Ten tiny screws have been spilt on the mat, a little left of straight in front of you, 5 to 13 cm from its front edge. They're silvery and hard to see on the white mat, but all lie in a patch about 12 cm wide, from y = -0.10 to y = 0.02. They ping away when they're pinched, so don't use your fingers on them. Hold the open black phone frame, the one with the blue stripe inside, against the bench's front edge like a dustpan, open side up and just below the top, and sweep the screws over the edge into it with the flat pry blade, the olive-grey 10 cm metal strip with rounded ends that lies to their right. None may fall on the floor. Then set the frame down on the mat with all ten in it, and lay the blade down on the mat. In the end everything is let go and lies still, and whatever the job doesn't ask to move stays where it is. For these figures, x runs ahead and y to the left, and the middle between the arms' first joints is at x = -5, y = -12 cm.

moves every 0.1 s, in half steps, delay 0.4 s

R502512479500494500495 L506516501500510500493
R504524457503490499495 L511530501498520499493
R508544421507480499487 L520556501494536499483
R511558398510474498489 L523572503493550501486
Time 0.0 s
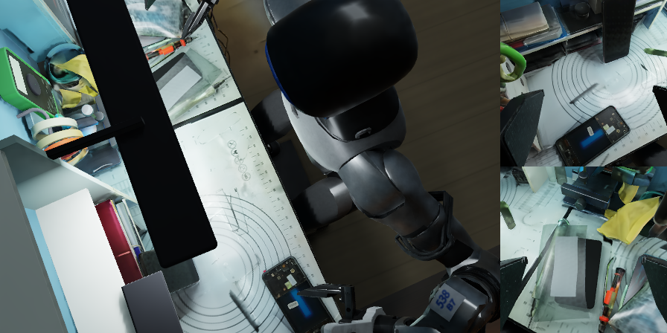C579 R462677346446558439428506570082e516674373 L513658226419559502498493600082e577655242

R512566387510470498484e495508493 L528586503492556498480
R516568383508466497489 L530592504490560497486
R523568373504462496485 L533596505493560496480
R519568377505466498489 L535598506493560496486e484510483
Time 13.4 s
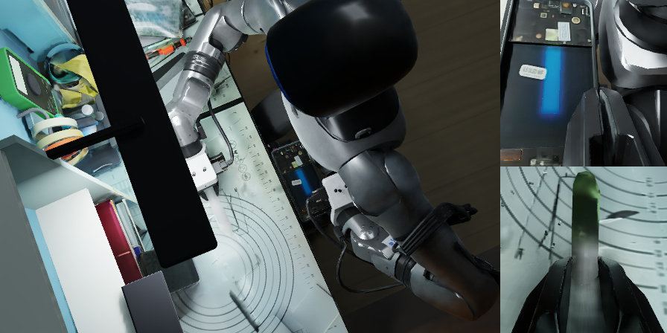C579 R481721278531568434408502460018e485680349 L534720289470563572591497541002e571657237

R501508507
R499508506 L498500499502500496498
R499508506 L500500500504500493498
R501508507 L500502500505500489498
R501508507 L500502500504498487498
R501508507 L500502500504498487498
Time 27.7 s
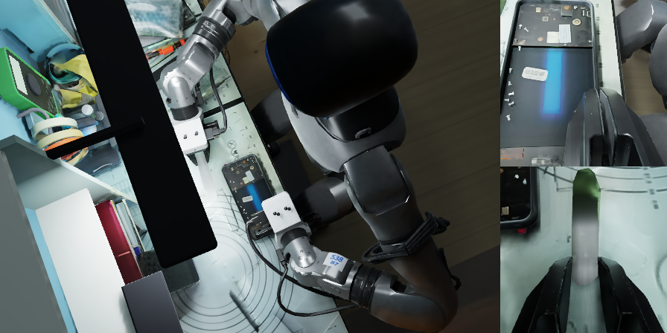C579 R476721296520571433403502474018e493678361 L509714280474561575590487542002e560664233

L517508502500506491499
L520508501500506491499
L520508501500506491499
L520506501500506491499
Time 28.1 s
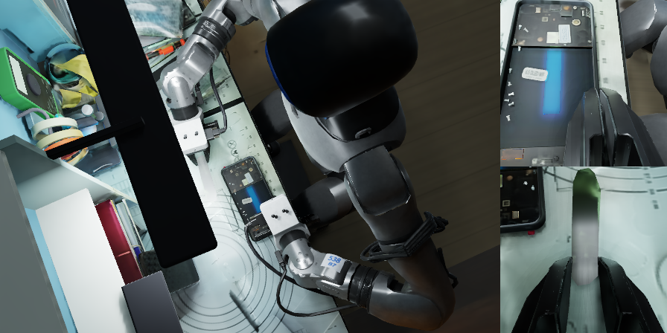C579 R476721296520571433403502474018e493678361 L509715279474560576589485543002e560665233

L517506502500504491499
L513504500501502494498
L509504500
L507504499
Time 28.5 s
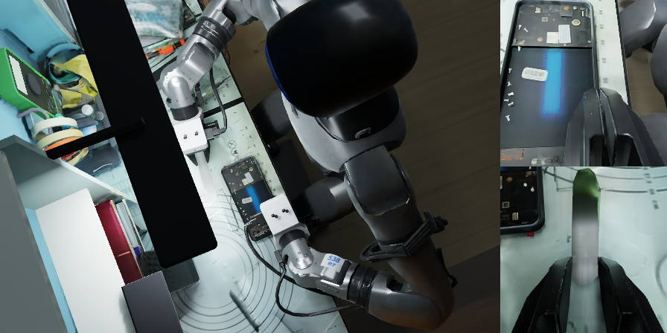C579 R476721296520571433403502474018e493678361 L509715280475560576590485541002e560666233

hold
hold
hold
R501502503501500498516 L501502498500500500514
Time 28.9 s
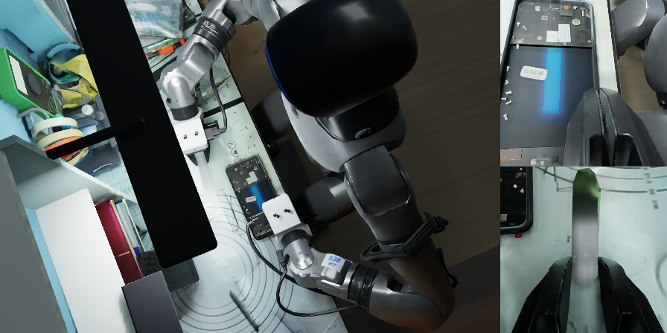C579 R476721295520571433403502474018e493678361 L511716280478560577590482540002e560665233

R501500503501500498516 L500502500500500500514
R501500503500500500512 L497500501500500500510
L493500496
L495500497
L495500497
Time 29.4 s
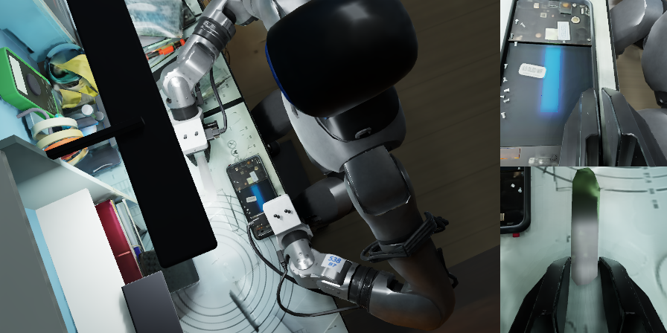C579 R475721295519571433403502474025e493678361 L512716280479560577590481539009e560665233

L495500497
R501488503 L495488497501498503500
R500476504 L496476498
R496458509 L497456496514496507500
R489440508 L498438504529498514500
R489440504492500503500 L493438505531498518500
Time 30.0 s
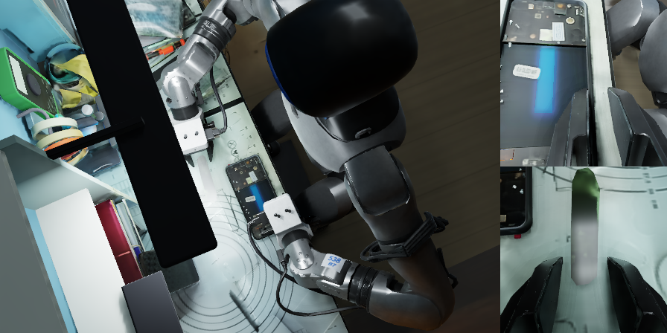C579 R476721296520572433403502474032e493678362 L512716280480560577590481539014e560665233

R490452502493500501500 L492452503525500517500
R493468496492500503500 L493468505516502513500
R494478495494500504500 L496480504510502507500
R494484490494498504500 L497484505506502505500
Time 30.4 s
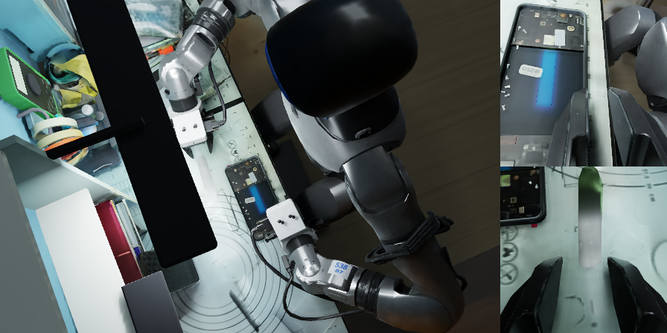C579 R476716299520574435403504475032e492676364 L512711278476555580589479541015e561661232

R494484490494498504500 L497486505504502504500
R492486489494498504500 L497488505504502504500
R491486491494500504500 L497488505504502504500
R493488492496500504500 L497490505504502504500
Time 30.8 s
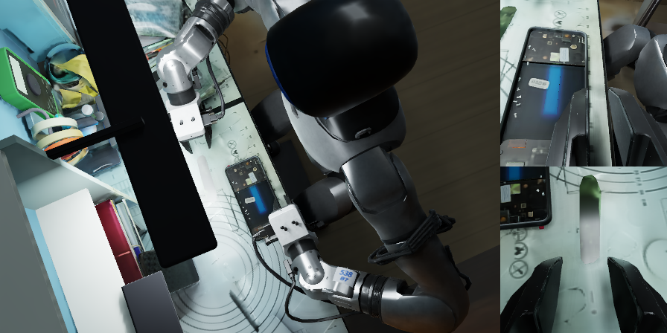C579 R476713300520573435403505475032e492674365 L512708278473549583589481541015e562660233

R496494496 L500492504
R497496496 L501496503
R498498499
R498498499
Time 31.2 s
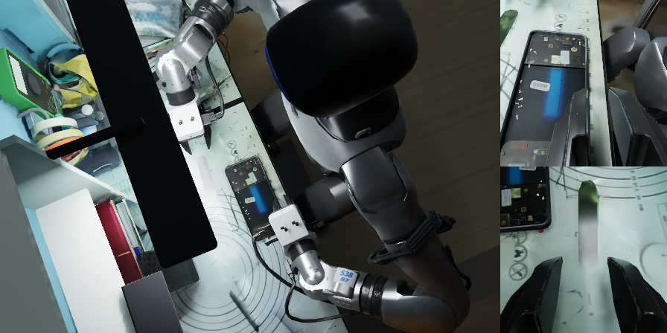C579 R475712300520572434403504475032e492674365 L511707278472548583589481541015e562660233

hold
hold
hold
hold
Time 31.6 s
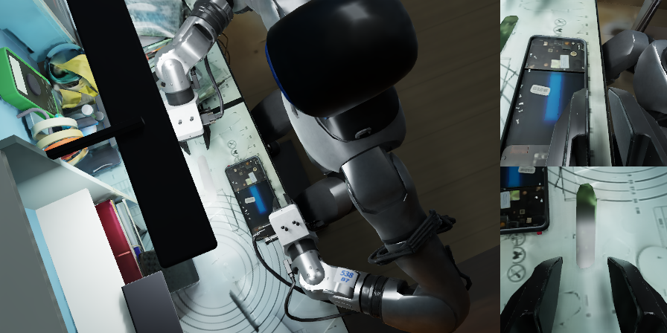C579 R475711299520572433403503474032e492674365 L511706278472546584590482540015e562660233

hold
hold
hold
hold
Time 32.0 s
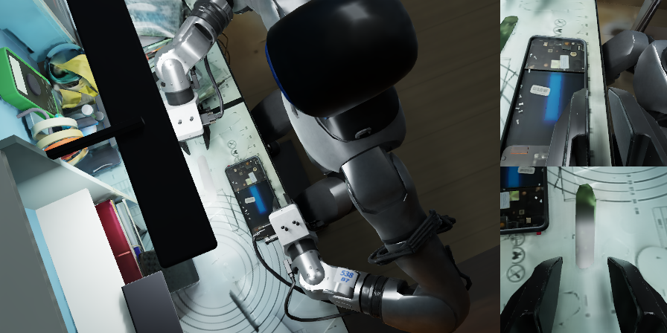C579 R475711299520572433403503474032e492674365 L511706278472546584590482540015e562660233

hold
hold
hold
hold
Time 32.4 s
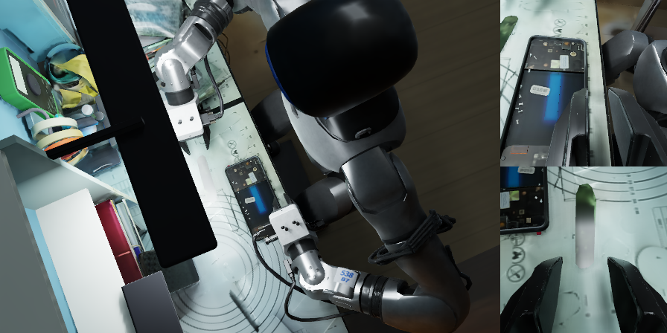C579 R475711299520572433403503474032e492674365 L512706278472546584590482540015e562660233

hold
hold
hold
hold
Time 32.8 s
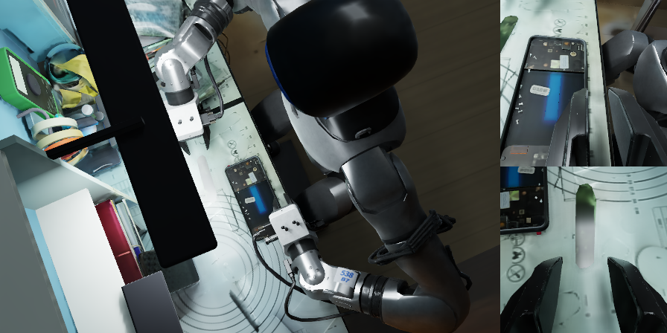C579 R475711299520572433403503474032e492674365 L512706278472546584590482540015e562660233

done
